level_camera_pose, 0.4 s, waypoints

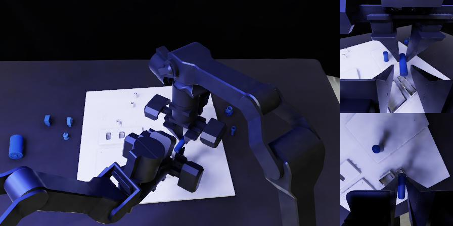R 33 626 452, 0 100 0, 86 -1 -51, 12. L 14 624 423, 47 40 79, 86 0 -51, 30. Camera 713, 0 76 65, 100 0 0
R508656363500600500586499449012 L503656356547540579586500449030

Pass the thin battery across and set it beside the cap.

R508656363500600500586500449006 L504656356547540579586500449007
